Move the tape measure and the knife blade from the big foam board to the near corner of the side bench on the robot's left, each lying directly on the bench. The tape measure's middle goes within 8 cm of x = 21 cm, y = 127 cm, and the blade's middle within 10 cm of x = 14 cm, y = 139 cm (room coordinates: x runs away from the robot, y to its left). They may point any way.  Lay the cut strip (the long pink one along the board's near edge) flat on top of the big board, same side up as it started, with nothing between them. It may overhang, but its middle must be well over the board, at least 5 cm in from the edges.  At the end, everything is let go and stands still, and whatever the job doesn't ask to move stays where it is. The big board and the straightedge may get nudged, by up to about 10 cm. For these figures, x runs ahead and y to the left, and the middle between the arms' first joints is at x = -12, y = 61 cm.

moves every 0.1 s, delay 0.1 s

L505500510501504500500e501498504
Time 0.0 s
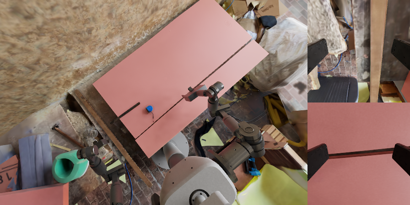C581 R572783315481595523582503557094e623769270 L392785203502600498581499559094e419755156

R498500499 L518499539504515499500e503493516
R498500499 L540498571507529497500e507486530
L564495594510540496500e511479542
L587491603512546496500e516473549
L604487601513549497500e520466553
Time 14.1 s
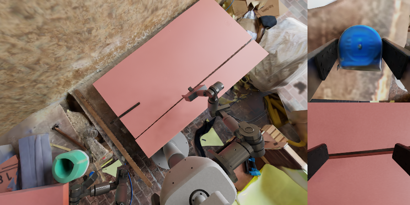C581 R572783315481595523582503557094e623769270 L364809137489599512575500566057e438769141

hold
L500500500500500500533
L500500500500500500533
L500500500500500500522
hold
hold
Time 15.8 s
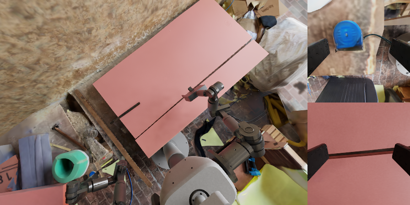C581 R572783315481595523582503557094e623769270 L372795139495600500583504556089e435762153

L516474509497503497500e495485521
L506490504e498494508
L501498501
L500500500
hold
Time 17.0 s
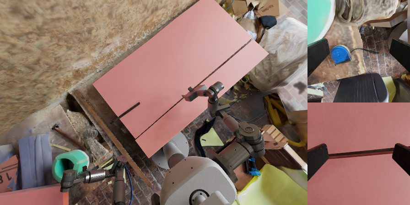C581 R572783315481595523582503557094e623769270 L372785161498600499595502532089e432754166

L497491595501529501500e498484521
L508489602501530501500e498481523
L520489604500531502500e500480524
L533490602499531502500e502478525
L544491594497530502500e503476526
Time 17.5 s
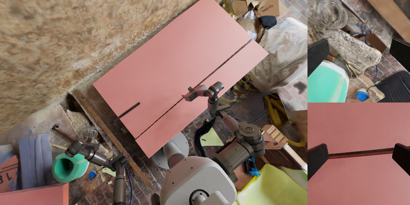C581 R572783315481595523582503557094e623769270 L376781214496600501597505477089e432745178

L551493583496528502500e503475525
L554496570494526502500e504475524
L554499555493523503500e506475523
L550501542493520504500e508476521
L543504531492516505500e507477519
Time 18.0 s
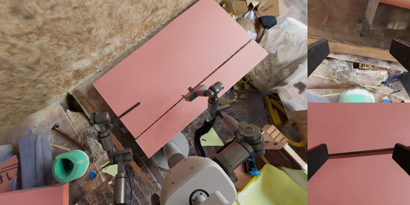C581 R572783315481595523582503557094e623769270 L403779252490599494575503434089e434732191

L535505521492513505500e507479516
L527504514494510504500e507482513
L519504509495507504500e506486510
L512503504496505503500e505489508
L507501502498502502500e503494504
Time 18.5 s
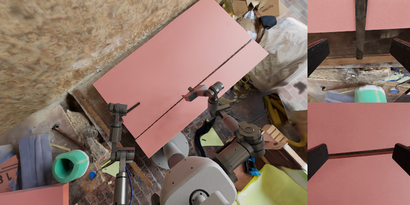C581 R572783315481595523582503557094e623769270 L419782261480597485560500420089e438722198

L503500501e501497502
hold
hold
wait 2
L493518496e496509494
L481551487e491526483
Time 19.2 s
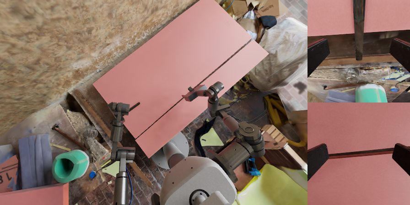C581 R572783315481595523582503557094e623769270 L420783262479597485559500419089e438722198

L481556483e491530480
L490528489e495514490
L497505497
hold
hold
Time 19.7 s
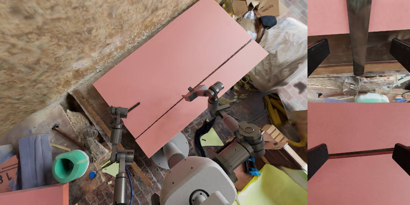C581 R572783315481595523582503557094e623769270 L414799257479596484559500419089e435730193

hold
L500500500500500500460
L500500500500500500460
L500500500500500500460
L500500500500500500460
L500500500500500500462
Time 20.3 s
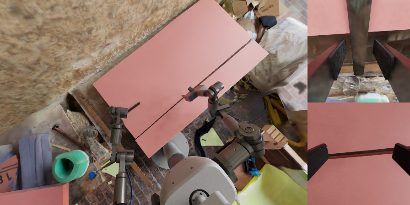C581 R572783315481595523582503557094e623769270 L414799257479596484559500419029e435730193

L500500500500500500479
L500500500500500500480
L500500500500500500480
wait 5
L498492499500501500490e501500500
L495470495500503501490e502502499
L490449487500504502490e504504498
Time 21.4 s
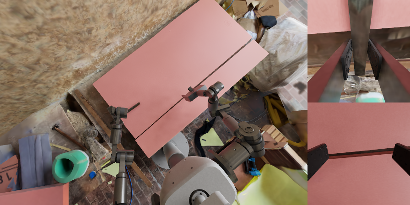C581 R572783315481595523582503557094e623769270 L413795256478596485558500418021e436730193

L487442478e505505498
L488450472e505505498
L492468478e503504498
L498489491e501502499
hold
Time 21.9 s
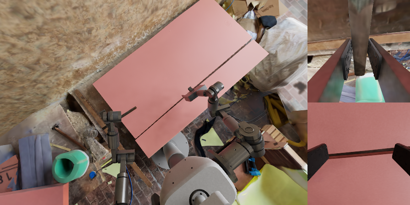C581 R572783315481595523582503557094e623769270 L408772246477596485555501417021e437732192

hold
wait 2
L498501498e500501499
L494505492499500498490e498505496
L489510483499500496490e495510491
L484515474499501494490e493516485
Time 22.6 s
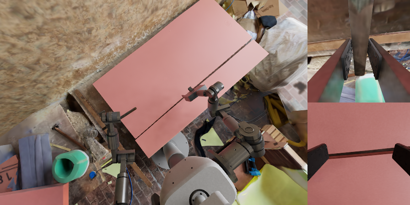C581 R572783315481595523582503557094e623769270 L407773244479597485555499416021e437734190

L478520464498501493490e492520480
L474521455498501492490e491523476
L471523447498501492490e490525472
L469525438499500492490e491527468
L469525429499500492490e492528464
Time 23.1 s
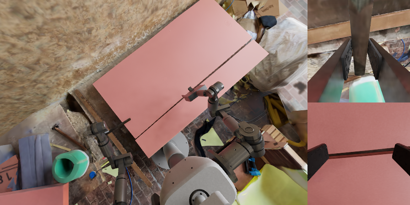C581 R572783315481595523582503557094e623769270 L394784221493598483551489415021e433746178

L471523421499499493490e492527461
L473520415499499494490e493526459
L477516410498499496490e494524457
L481512408499498497490e496522457
L486508408499498498490e497519457
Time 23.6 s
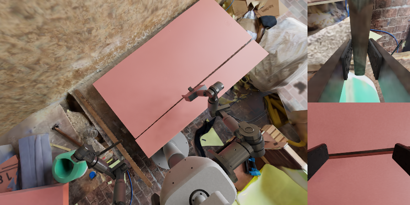C581 R572783315481595523582503557094e623769270 L379794176504598482549482415021e429759157

L491503410498497499490e497516459
L496499415497498500490e498513461
L499495422497498501490e499511464
L502493431e500508468
L505492442498499502490e500506472
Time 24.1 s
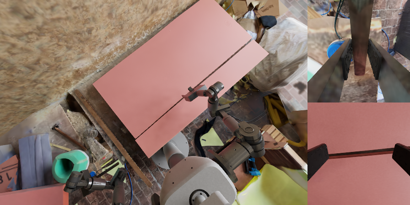C581 R572783315481595523582503557094e623769270 L376794131505598479551479416021e428767137

L505493454498499502490e501505477
L504494467e500503484
L503496481499499500490e500501492
L501499493e501501497
hold
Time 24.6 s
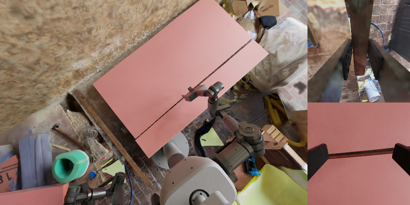C581 R572783315481595523582503557094e623769270 L378791112504597476552478418021e428769126

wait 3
L491503497499501502490e500501494
L470513489498501506490e498502479
L448525482499502509490e495502463
L439532479500502511490e494500453
L442533481502500511490e494498451
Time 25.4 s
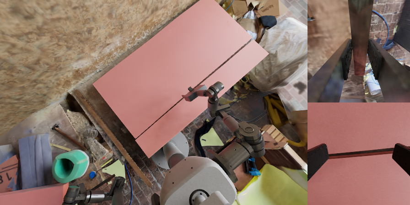C581 R572783315481595523582503557094e623769270 L362799107494597475553482417021e426769117

L455529485504499508490e494496458
L473518490503499504490e496496474
L490507496e498498490
L498501499
hold
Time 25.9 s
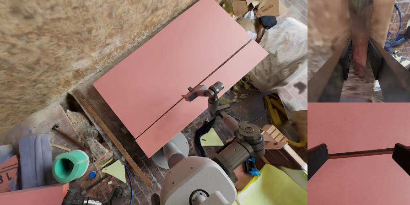C581 R572783315481595523582503557094e623769270 L345810101485596478556490418021e424768101

hold
hold
L500500501500500500540
L500500501500500500540
L500500500500500500532
L500500500500500500508
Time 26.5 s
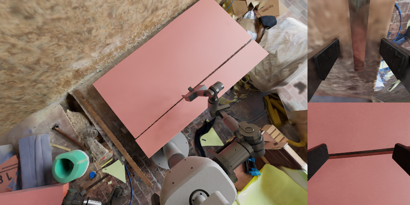C581 R572783315481595523582503557094e623769270 L345810101485596478556490418061e424768101

hold
hold
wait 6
L503494503501500500500e499500504
L511480509504500498500e495499514
L520466516508499496500e490496525
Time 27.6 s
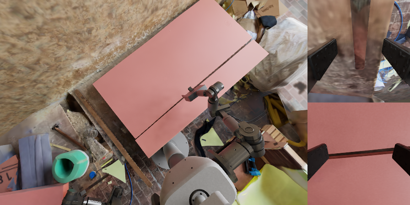C581 R572783315481595523582503557094e623769270 L346807102485597480556492417065e423767103

L525460520510499495500e487494530
L526465519510500496500e488494528
L518478513507500497500e493496519
L506492506e496498508
L501498501
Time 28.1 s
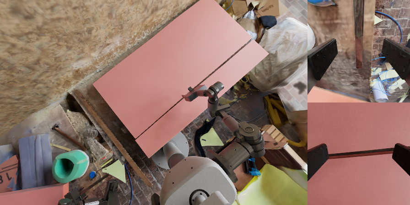C581 R572783315481595523582503557094e623769270 L357791110492599493556499417065e418765114

hold
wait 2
R498500499499500501500e499500499
R495500496498499503500e498502496
R492501492496497506500e498504491
R489502489494496510500e497505486
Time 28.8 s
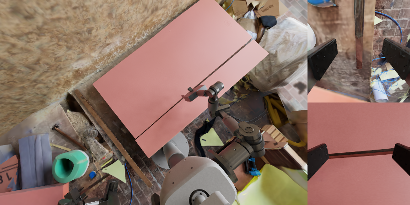C581 R570783314477595520581507559094e622770269 L357791110492600494556499417065e418765114

R487501486492496514500e496507481
R485499485491496517500e495507478
R486497485491497519500e495507475
R488493485491498522500e496508472
R492490488492499524500e497507469
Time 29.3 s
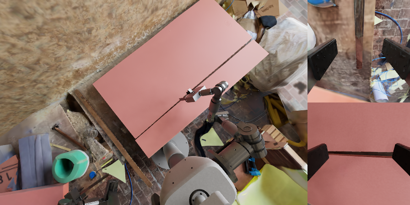C581 R563782306448585504569539561094e620773257 L357791110492600494556499417065e418765114

R499488492494502526500e497507466
R507487496495506527500e498506462
R516486500497509527500e499505463
R527485504499512526500e500504463
R538487506500515524500e501502463
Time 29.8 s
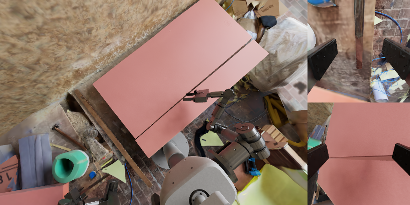C581 R566774305413550505545572553094e619776239 L357791110492600494556499417065e418765114

R550491507502518522500e502501462
R560493505504521519500e502499462
R567495502504522516500e503498463
R572498498505523513500e504497465
R574499492505523509500e503496466
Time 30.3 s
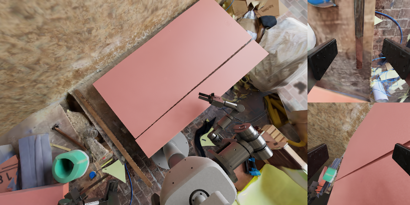C581 R597769307410514540533583545094e620776219 L357791110492600494556499417065e418765114

R572499487505522506500e503495469
R567500484505521504500e502495472
R559500482504518502500e502495476
R548499483503514501500e502496481
R535498486502511500500e501497487
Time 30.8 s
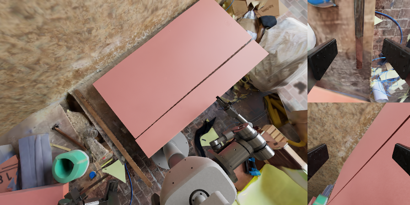C581 R632769300430501572541582539094e622774205 L357791110492600494556499417065e418765114

R520499492501506500500e500498492
R506500497e501499497
hold
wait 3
R503507500498501501500e500501502
R510526498493502504500e500502508
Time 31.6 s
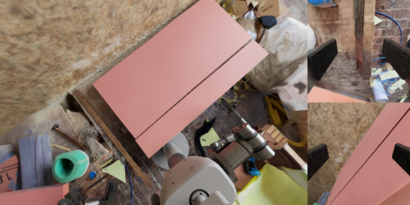C581 R640769297437500577544582536094e622773202 L357791110492600494556499417065e418765114

R515547494487502509500e500504515
R514559489484502514500e500505520
R507560486483502518500e500505523
R497553485484501521500e499505523
R490541487488499521500e500504522
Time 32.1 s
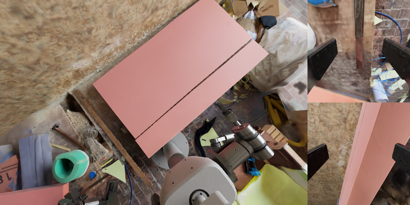C581 R645797291438506579523597510094e622775210 L357791110492600494556499417065e418765114

R487528490492499519500e501503517
R490514494496499512500e500502510
R496505498499499504500e500501504
hold
hold
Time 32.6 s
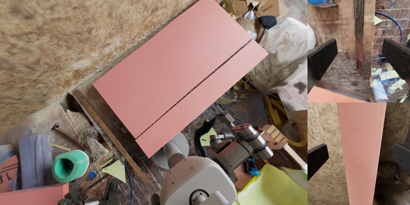C581 R641807287436500577500600500094e621777217 L357791110492600494556499417065e418765114

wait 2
R490501512e490500506
R470502536e473499518
R466500540e470499521
R483499520e484499510
R497500504
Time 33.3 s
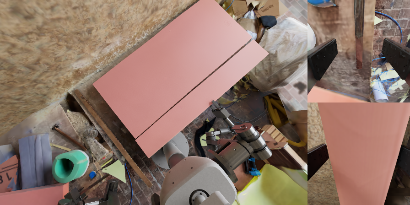C581 R631807300436500577501600501094e614776223 L357791110492600494556499417065e418765114

hold
hold
hold
R500500500500500500460
R500500500500500500460
R500500500500500500460
